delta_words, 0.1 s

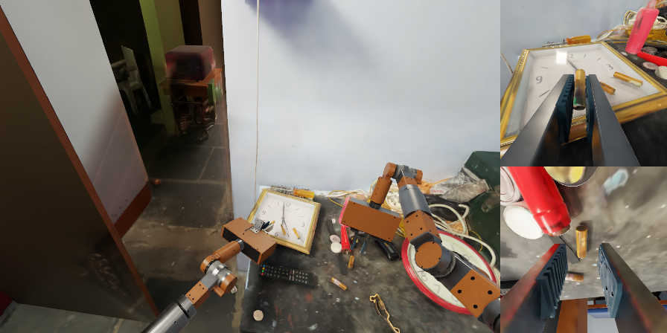R 374 712 494, -19 93 -30, 88 3 -47, 26. L 67 679 558, 60 34 72, 77 0 -64, 9. Base. Camera 774, 0 60 80, 100 0 0

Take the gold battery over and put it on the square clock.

R left 2 down 3 away 2 tipaway 1 L left 18 down 17 away 24 ccw 2 close 6 B500500500
